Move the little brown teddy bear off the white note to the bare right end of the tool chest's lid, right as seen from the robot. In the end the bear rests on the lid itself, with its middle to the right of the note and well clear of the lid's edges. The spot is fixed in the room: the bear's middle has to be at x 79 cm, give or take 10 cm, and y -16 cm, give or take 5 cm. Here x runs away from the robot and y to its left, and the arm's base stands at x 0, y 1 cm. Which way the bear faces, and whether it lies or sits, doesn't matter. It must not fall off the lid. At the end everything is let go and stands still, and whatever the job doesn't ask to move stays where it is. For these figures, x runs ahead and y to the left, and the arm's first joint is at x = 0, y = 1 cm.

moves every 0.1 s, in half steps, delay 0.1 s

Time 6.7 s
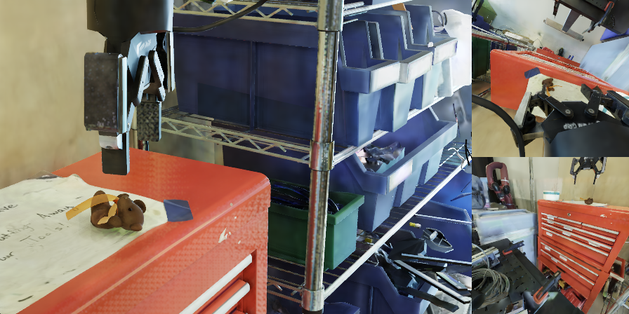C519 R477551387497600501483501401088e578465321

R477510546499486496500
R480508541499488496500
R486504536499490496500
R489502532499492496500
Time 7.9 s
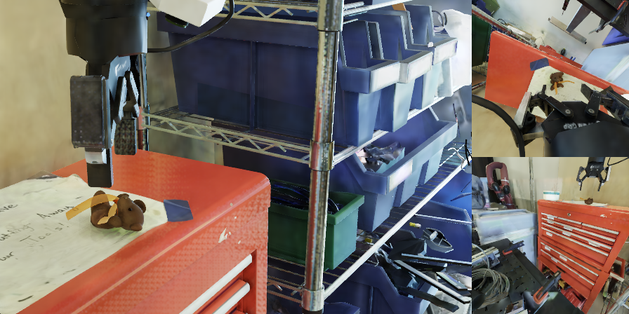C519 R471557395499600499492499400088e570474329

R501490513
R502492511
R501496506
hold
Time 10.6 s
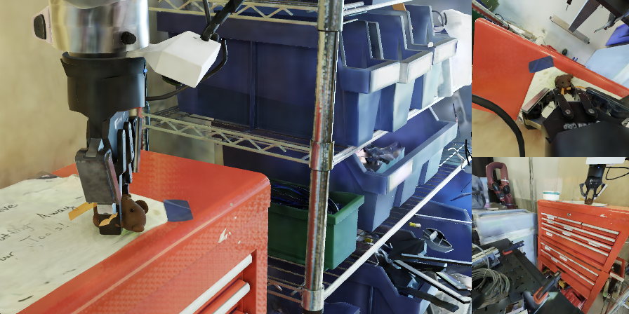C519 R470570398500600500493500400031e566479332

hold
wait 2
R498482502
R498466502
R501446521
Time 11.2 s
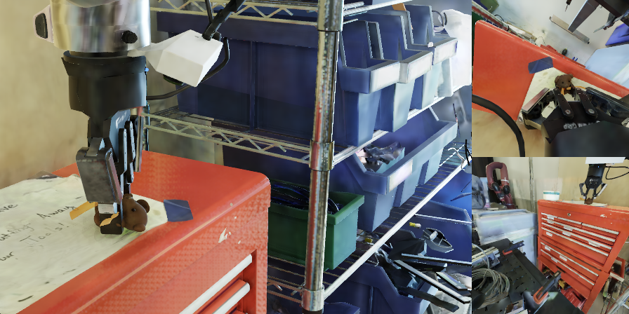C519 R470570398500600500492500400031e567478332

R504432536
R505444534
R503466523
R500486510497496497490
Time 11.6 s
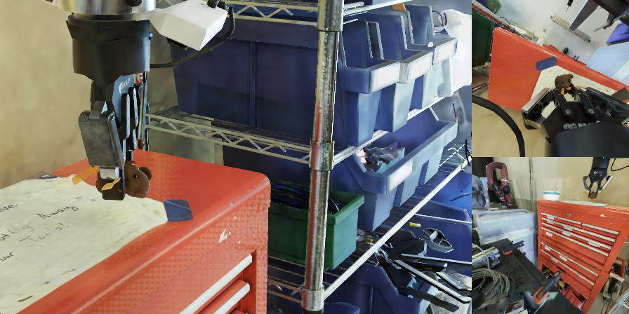C519 R471561402499600501490501400031e568477332

R497498503497494495490
R498502502497494495490
R498500502497494495490
R493500505498494498490
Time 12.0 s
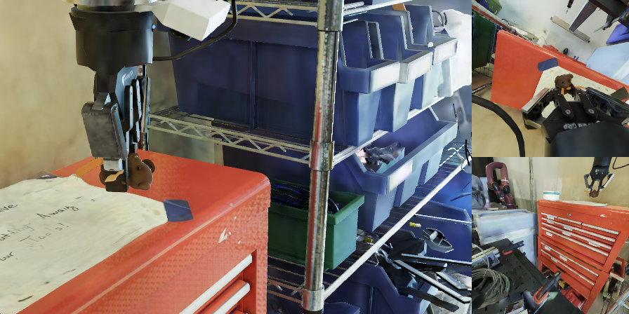C519 R471560402499600501490501401031e568477332

R490500506
R491500504
R495500503
hold
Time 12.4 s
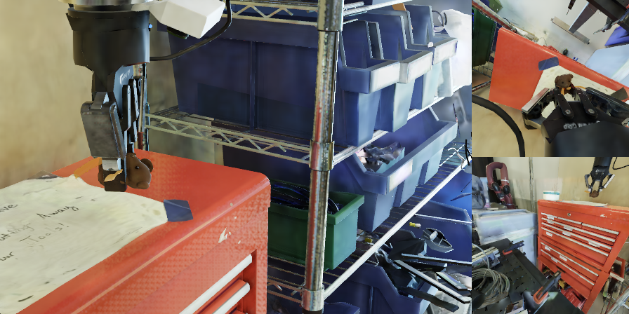C519 R471561403500600500492500400031e567479333

hold
hold
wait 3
R513500525
R521500554
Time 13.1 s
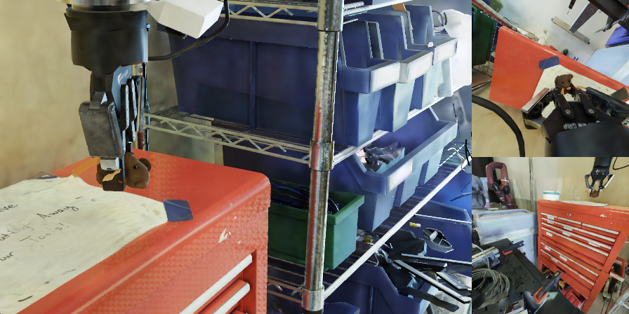C519 R470561403500600500493500400031e566480333

R519500552
R521502568
R521504577
R522504585
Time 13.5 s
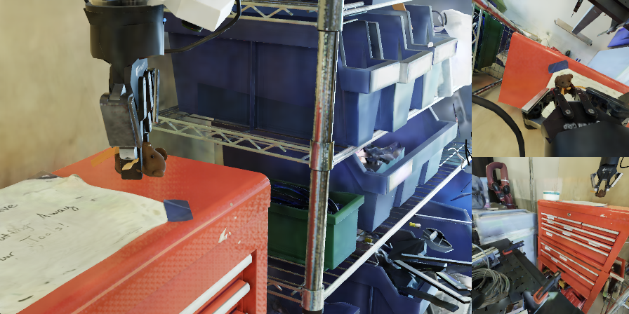C519 R474560411501600501493501400031e567481336

R522510593
R521514597
R516518590
R514530583
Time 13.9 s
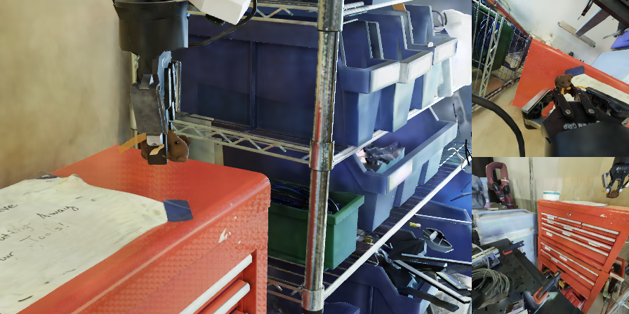C519 R480561424502600501493501400031e566487341

R511542576
R504548554
R498548536
R492538519
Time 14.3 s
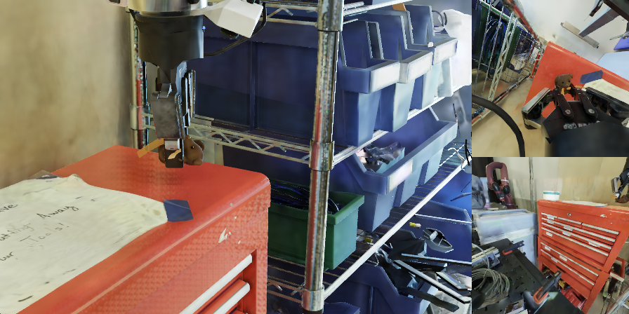C519 R482565433502600501493501400031e565494347

R489526512
R489516512499502506490
R489510512501502506490
R490506510501502506538
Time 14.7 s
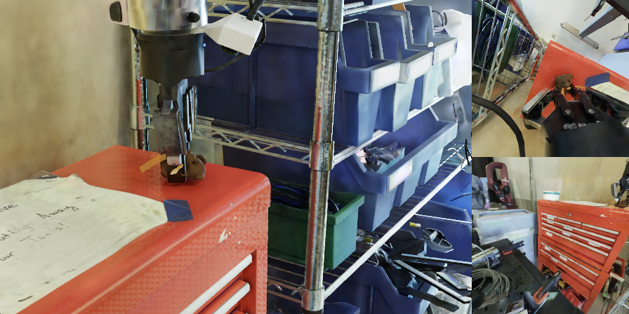C519 R483570434503600500493500400031e564498348

R490504510501502506538
R490504510501502506538
R490504510501502506529
R490504510501502506520
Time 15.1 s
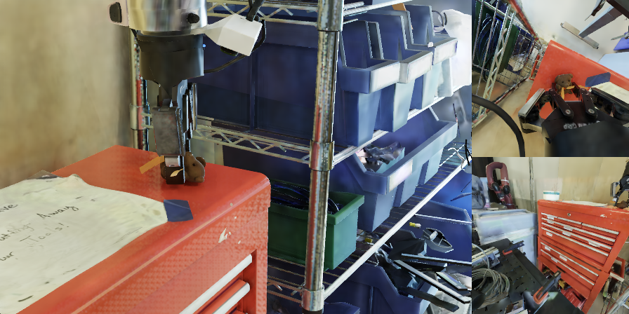C519 R483571434503600500493500400053e564498348

R490504508501502506512
R492504506
R495502503
hold
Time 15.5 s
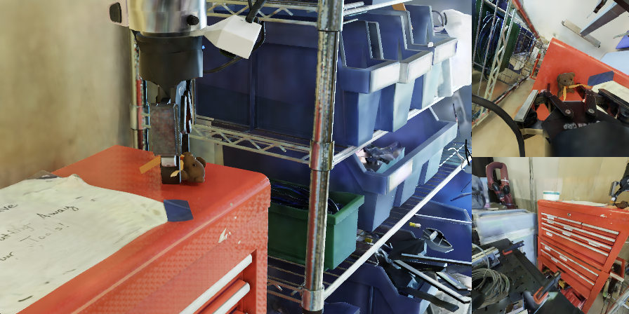C519 R482571435501600501492501400069e564498349

hold
hold
hold
hold
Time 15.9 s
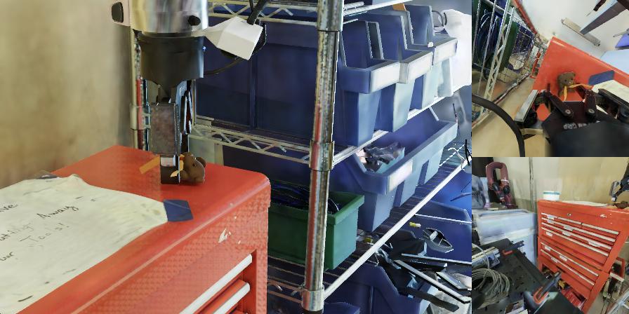C519 R482571435500600500492500400069e564499349

hold
R502478500500500500520
R502456500500500500520
R510422490498500500517
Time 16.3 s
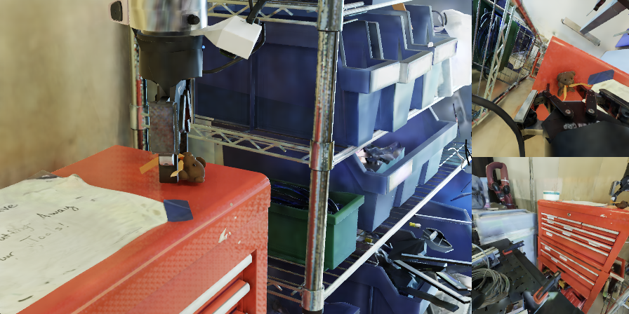C519 R481570436500600500492500400076e564498349

R522396476497500497508
R546384453
R565378433
R562414436497500495500
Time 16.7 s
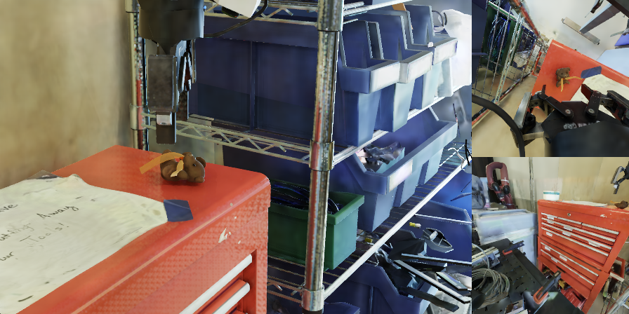C519 R482557435498600502492501400089e566495347

R556452443495500495500
R545486455494500492500
R534506467493500494500
R526512475495500495500
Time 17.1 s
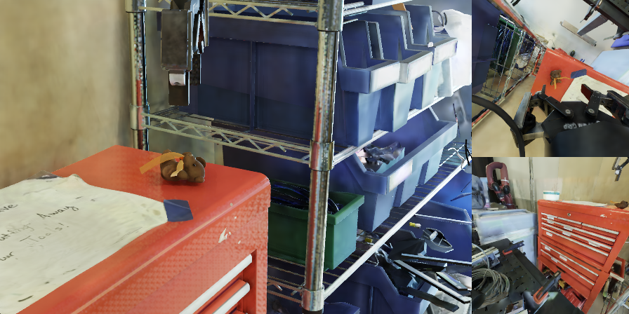C519 R486547430498600501492501400089e570485343

R523508481
R518504484
R513504487
R508506492
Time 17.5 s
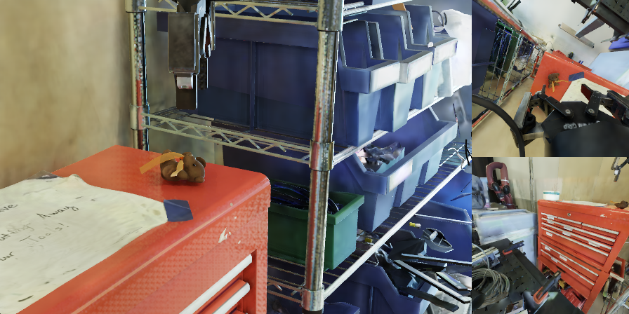C519 R488548428500600500492500400089e571483342

R503508497
R500508500
R497506503
R497502503
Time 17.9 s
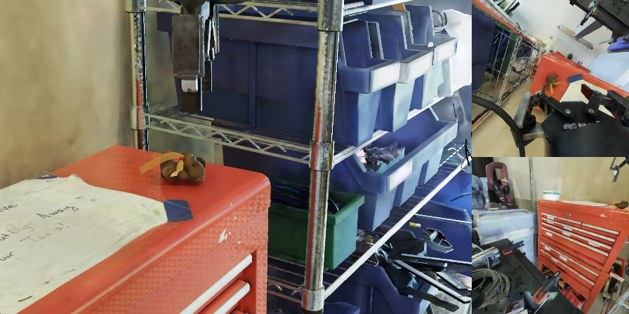C519 R489548427500600499492499400089e572481341

R497498503
R497498503
R497498503
R497498503
R497498503
R497498503
R497498503
R497498503
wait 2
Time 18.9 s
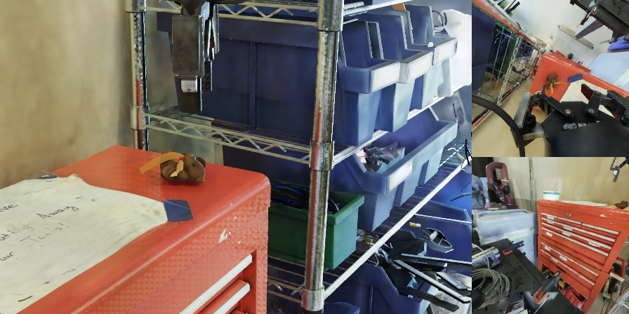C519 R489548427500600500492500400089e572481341

hold
R498504500
R498504500
R500504500
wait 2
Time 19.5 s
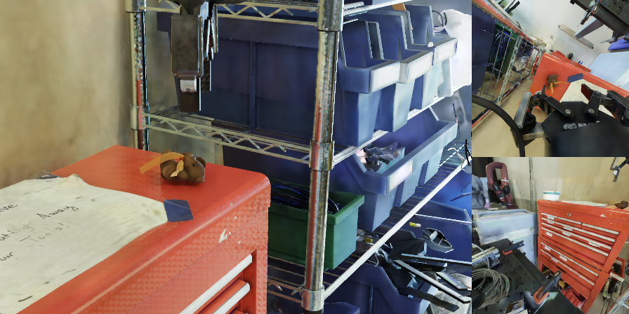C519 R489548427500600500492500400089e572482341

hold
hold
hold
hold
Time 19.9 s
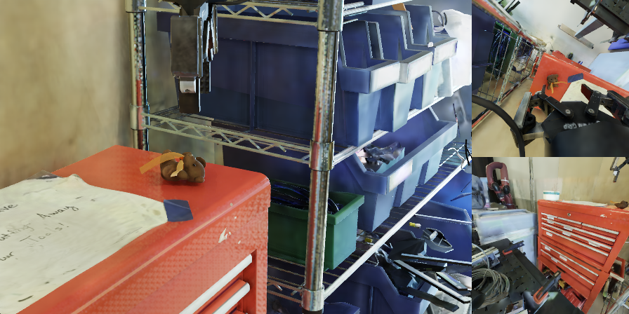C519 R489549427500600500492500400089e572482342

hold
hold
hold
hold
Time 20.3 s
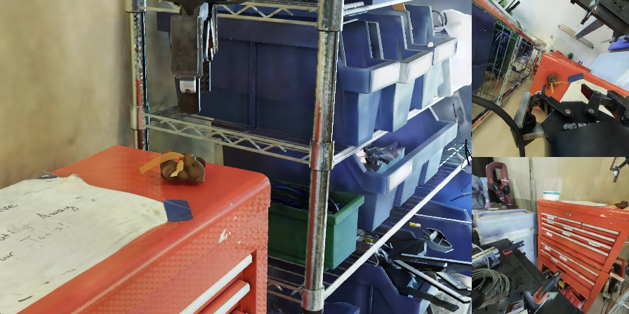C519 R489549427500600500492500400089e572482342

done
